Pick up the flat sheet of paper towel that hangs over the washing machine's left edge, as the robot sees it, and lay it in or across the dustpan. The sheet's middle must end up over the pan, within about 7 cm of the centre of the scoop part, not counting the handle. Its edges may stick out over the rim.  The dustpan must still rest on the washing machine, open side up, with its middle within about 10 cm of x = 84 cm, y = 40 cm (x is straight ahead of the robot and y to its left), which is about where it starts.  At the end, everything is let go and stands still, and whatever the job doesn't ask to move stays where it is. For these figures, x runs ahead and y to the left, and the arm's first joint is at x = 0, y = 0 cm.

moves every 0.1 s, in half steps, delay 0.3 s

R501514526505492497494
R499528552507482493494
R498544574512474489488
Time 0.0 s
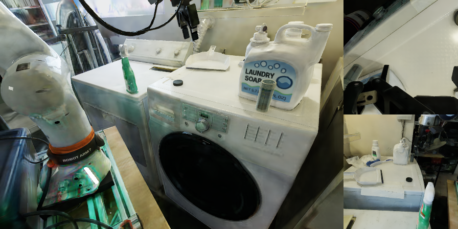C534 R514533414522598497475509596089e406451343

R498552584512468489492
R499550576512470489495
R499548576512470489493
R501548578512470489492
R501544572512470489495
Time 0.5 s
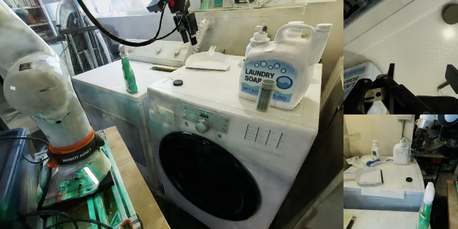C534 R514538425527596504465506593074e409451344

R501546575512470489492
R501546578511468488492
R500544573511470488495
R501546575511470488492
R503546578512468486492
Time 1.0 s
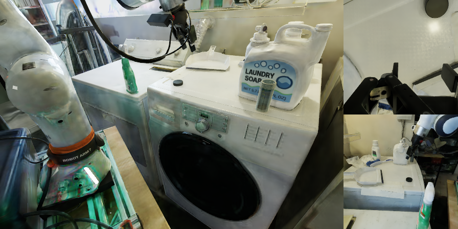C534 R514547439531593517450501586062e415451347

R504542573511470488494
R504546575510468486493
R503548578510468486493
R505544574510470486493
R505552574508474487500
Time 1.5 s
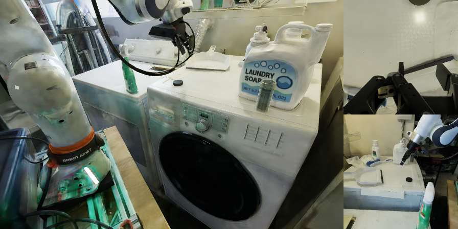C534 R513555454533589530435498576051e423451353

R509556572506480491500
R508556570505484494500
R509540555505492497500
R510536546505496497500
R512530538
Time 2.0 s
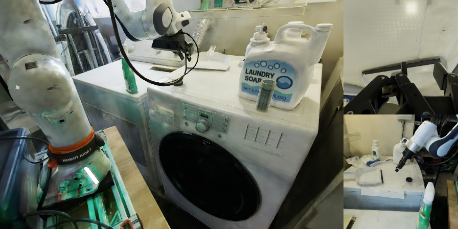C534 R512565466534585540424500565043e433454361

R511528534
R509526530
R509522528
R509518523
R509514520
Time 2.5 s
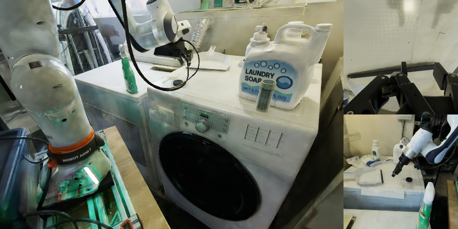C534 R512572473534585541422501562043e441457367

R509512520
R508512519
R509510516
R509506513
R509502509
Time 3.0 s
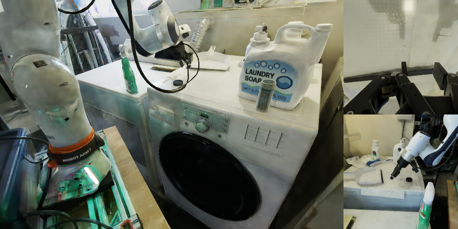C534 R512576476534585541422501562043e444459370

R507500507
R506498505
R506496505
R505498504
R504498502
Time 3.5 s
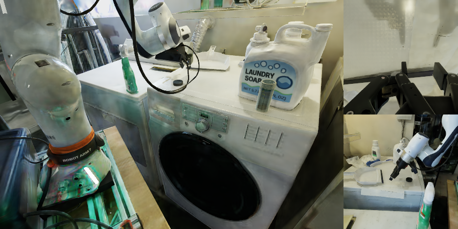C534 R512578477534584542422500562043e445460372

hold
hold
hold
hold
R502506499
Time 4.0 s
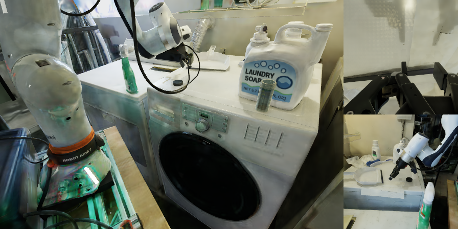C534 R513577477534584542422500563043e445461372

R502512499
R502514499
R503518500
R504518499
R504516499
R503516500
R503516500
R502514503
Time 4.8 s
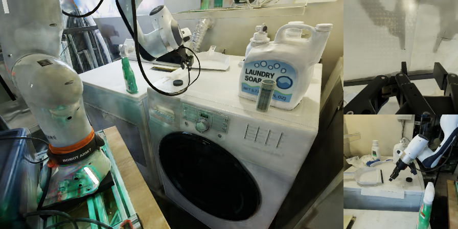C534 R514580477534584542422500563043e446462374

R502516503
R502516503
R501516502
R501516502
R501516502
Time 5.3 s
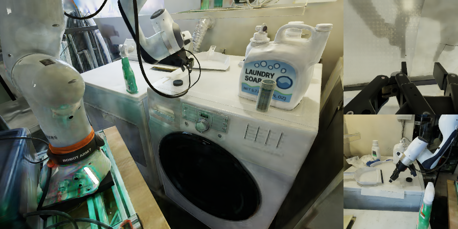C534 R514583477534584542422500562043e447463376

R503514500
R503518500
R502524499
R499526498
R499532498
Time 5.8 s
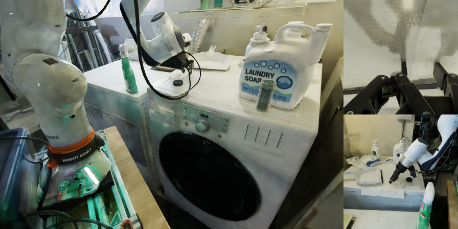C534 R514585477534583543422500562043e447464378

R500500500500500500500
hold
hold
hold
R499502498500500500460
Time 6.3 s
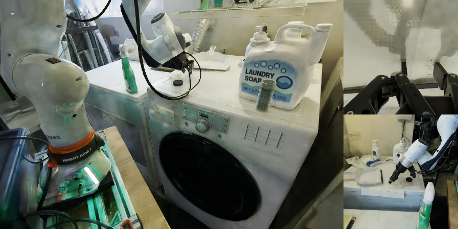C534 R514585478535583544422500562043e447464379

R499502498500500500460
R499502498498500501461
R499504496498500501470
R501504494498500501479
R500506493497500500488
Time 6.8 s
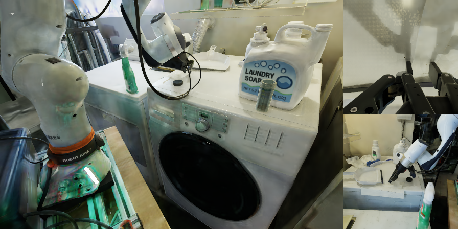C534 R514585478535582545422499562026e447464379

R498504494497500500492
R498504494497500500492
R499504496497500500492
R499504496
R499504496
R499504496
R499504496
R499496496492500503492
R496482498487500509492
R493460497478500518492
R488432501471500525492
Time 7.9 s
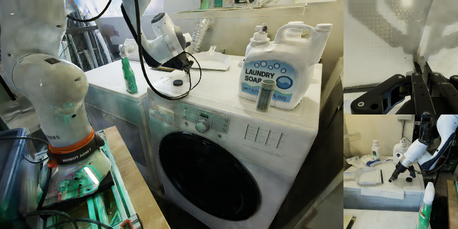C534 R514585478535583544422499562009e447464378

R485406506465498530492
R485374518464496532492
R488354528466496531492
R491344536470498531492
R494342541473500528492
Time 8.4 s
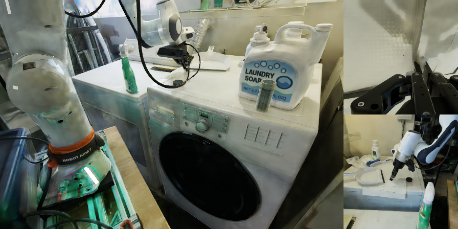C534 R512579476523594526423501563009e449462372

R507342551488500521492
R520344564501500512492
R533354572519500499492
R538358571531500488492
R539374566540500480492
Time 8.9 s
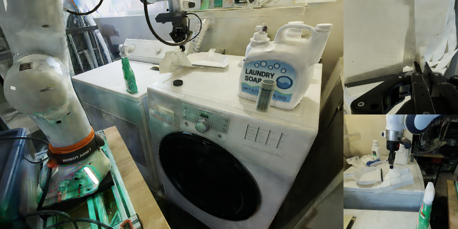C534 R508552478508600504422504562009e447461371

R536384558545500474492
R526416541537500479492
R517446520524500486492
R510468508516500491492
R509478506514500495492
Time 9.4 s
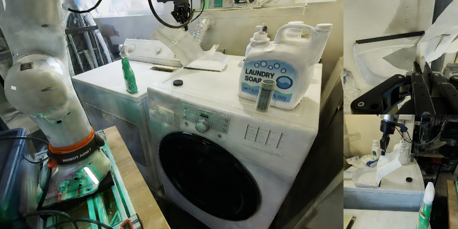C534 R514531489516597518422501562009e446460371

R512480506512500496492
R512478506512500496492
R508478504509502496492
R502484503508500497492
R497490502
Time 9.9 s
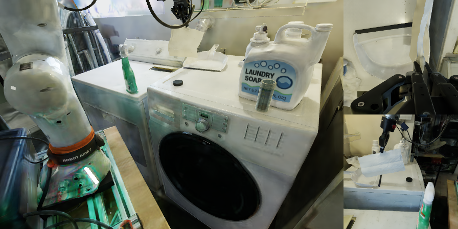C534 R515528490520595524422501562009e443459370

R497496502
hold
hold
hold
hold
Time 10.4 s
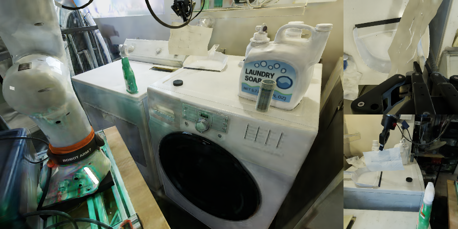C534 R515525491522594527422500562009e442458368

hold
hold
hold
hold
hold
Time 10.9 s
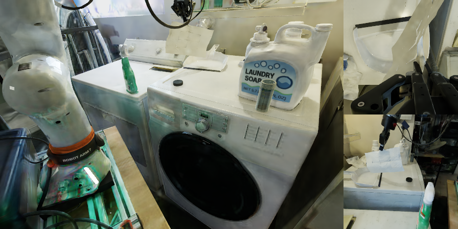C534 R515525490522594527422500562009e442458368

hold
hold
hold
hold
hold
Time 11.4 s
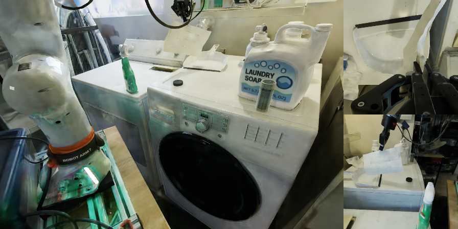C534 R515525490522594527422500562009e442458368

hold
hold
hold
hold
hold
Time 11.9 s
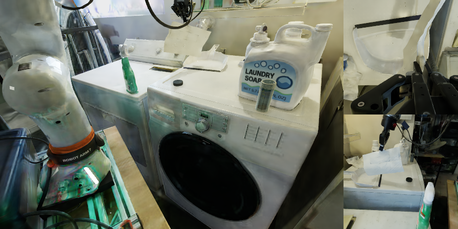C534 R515526491521594527422500562009e442458368

hold
hold
hold
hold
hold
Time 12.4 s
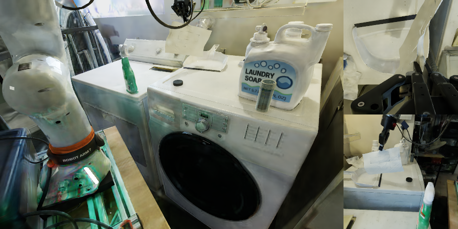C534 R516525491521594528422499562009e442458368

hold
hold
hold
hold
R514500512504516499492
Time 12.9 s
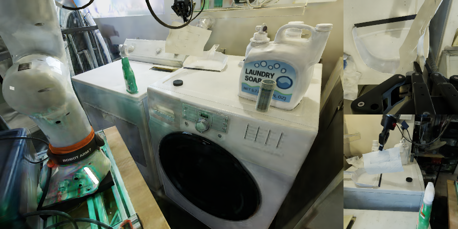C534 R516525491521594528422499562009e442458368

R527502525512532499492
R542502536517546500492
R554504545520554498492
R559504549520556498492
R560504551521558495492
R558502552521558495492
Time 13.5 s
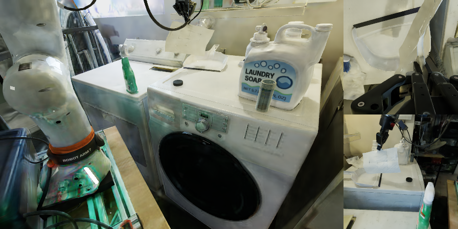C534 R518525494524593530430495571009e444459370

R558502552522558497492
R558502552524558496492
R561502553524558496492
R561504553523558491492
R559506554522558490492
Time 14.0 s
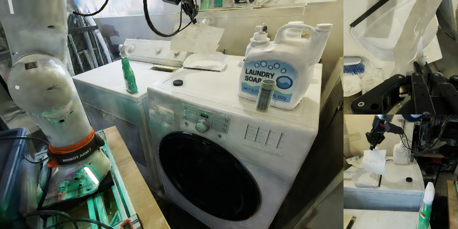C534 R527526501534589531458485589009e449464375

R558508555524558488492
R558508555524558488492
R558508552524558488492
R559508549521558488492
R559510546521560488492
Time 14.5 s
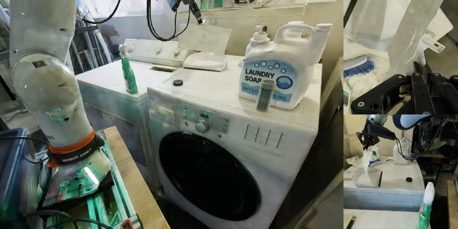C534 R536527510546584529489473596009e452470384

R558508548520560486492
R555518544517558486492
R551526542514556485492
R531544517502540489492
R513558494489526491492
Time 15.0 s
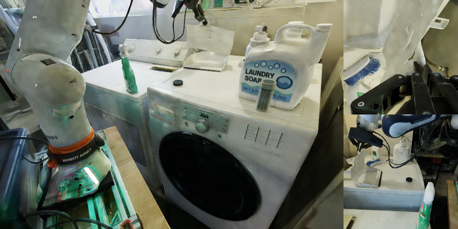C534 R545531517558578521519462590009e455481395

R498568472481518494492
R485556450478512496492
R474546435479510498492
R465542422478508500492
R469526427482508498492
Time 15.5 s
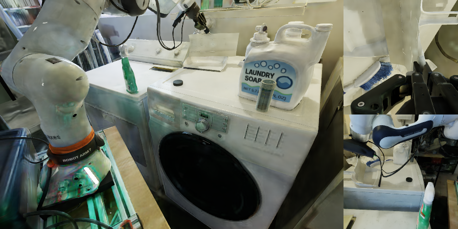C534 R548543518562578507534465587009e455493404

R465530425486506498492
R465540425492506496492
R461554423495506496492
R470540436498504497492
R474548442
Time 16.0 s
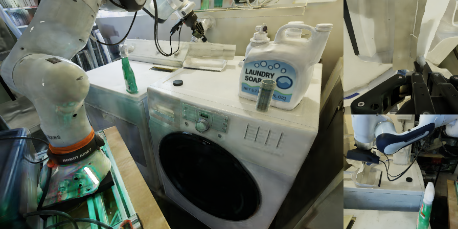C534 R543553511559581498536475590009e454489403

R477556450499502496492
R483552458
R483558465499502496492
R487558470500502497492
R488550476
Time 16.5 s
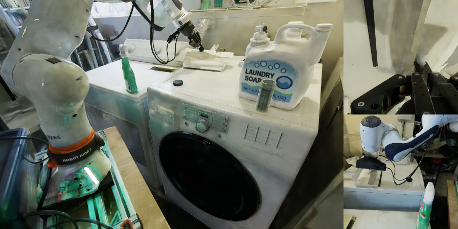C534 R538564503557582495537479590009e452484400

R493544483502502496492
R498526487501502494532
R501512492503502493532
R505502494503500493530
R505498497504500492521
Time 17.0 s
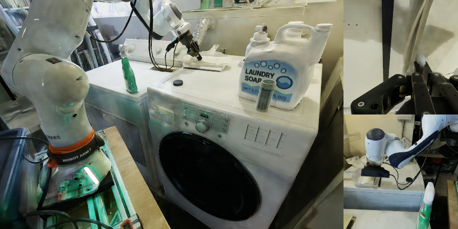C534 R535575500555583493538482591010e453484399

R507498495504500492512
R505498494504502492500
R503498493503502493500
R498496494
R497492495
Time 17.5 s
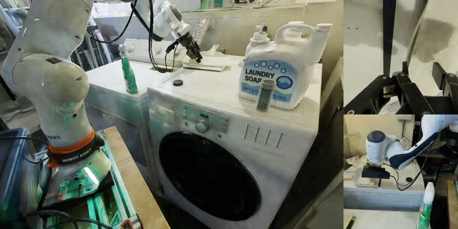C534 R535577500556582494538481591040e453484400

R495490496
R496492498
R499496498
hold
R499478496
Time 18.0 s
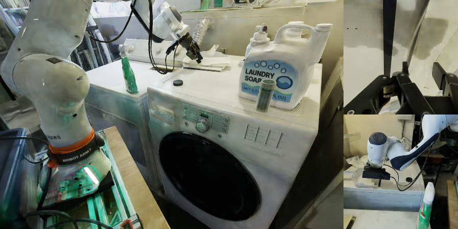C534 R536576499558581494538479590040e452484399

R495454493
R488416486499500506500
R478390479497498509500
R463376467493498522500
R448374461490496531500
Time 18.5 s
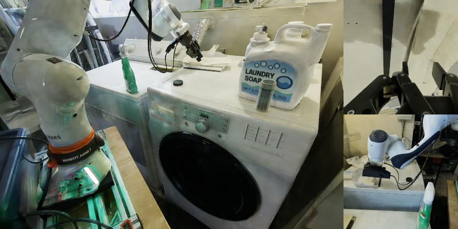C534 R536573499559580495538478590040e451481398

R441376458490494538500
R441380458490492541500
R457420474493492532500
R470460489494492523500
R481496501494494516500
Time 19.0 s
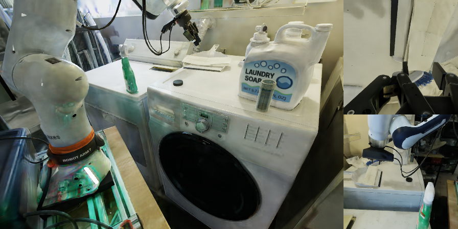C534 R531549494551586494540483590040e447472390

R486514505495494513500
R487516506495494513500
R490514507496494512500
R493510507498496511500
R499504508499498508500
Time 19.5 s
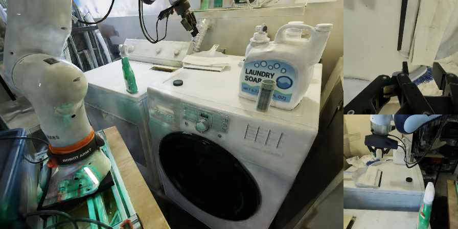C534 R527540490545589493540487591040e446469386

R501500509
R503498508
R501498504
hold
hold
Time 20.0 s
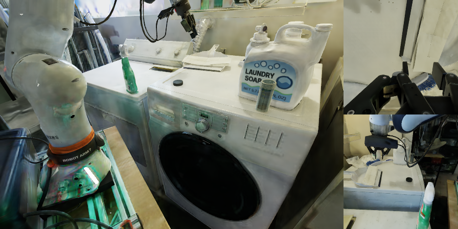C534 R526541491540591493538490592040e447470387

hold
hold
hold
hold
hold
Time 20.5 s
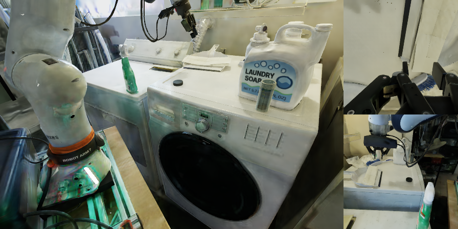C534 R526541492540591493538490592040e448470388

hold
hold
hold
hold
hold
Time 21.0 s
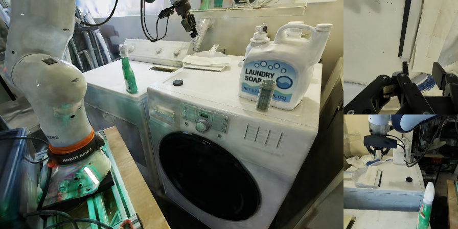C534 R526541492540591493538490592040e448470388

hold
hold
hold
hold
hold
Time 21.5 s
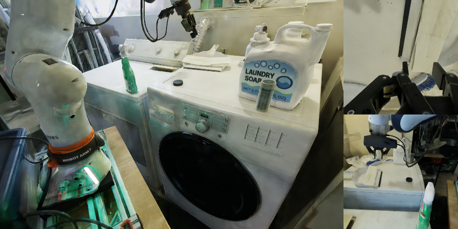C534 R526541492540591493538490592040e448470388

done
